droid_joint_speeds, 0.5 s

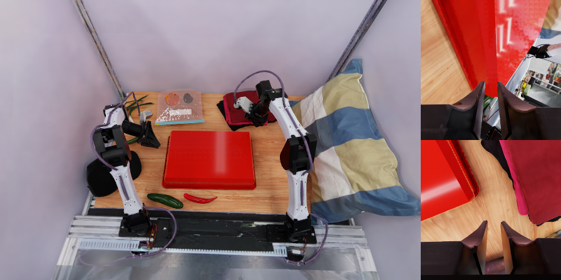R joints 14 132 128 -70 -12 -58, 486 -179 124, 23 26 -94, 94 -31 15, 19. L joints 18 129 104 -87 54 33, 355 290 107, 3 -83 -55, -6 -55 83, 19. Camera -166 32 995, 53 1 -85, 3 -100 1

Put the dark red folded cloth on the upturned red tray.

[0.08, -0.08, -0.40, 0.59, 0.30, -0.51, 0.62, 0.00, 0.00, 0.00, 0.00, 0.00, 0.00, 0.79]
